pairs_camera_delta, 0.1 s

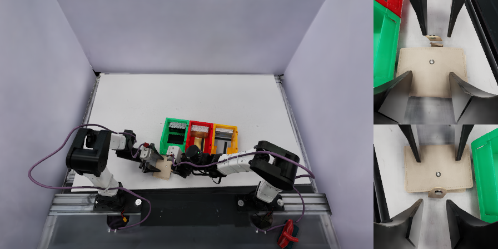R -52 200 949, -80 15 58, 23 -83 52, 33. L -126 185 966, 94 29 20, -15 85 -51, 54. Camera 957, 1 -52 -86

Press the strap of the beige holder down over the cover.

R: position x=+2 y=-11 z=-15 rotation rx=+1.7 ry=-4.2 rz=+2.5 grip=+1 | L: position x=-8 y=+11 z=+10 rotation rx=+0.4 ry=-3.3 rz=+3.2 grip=+1
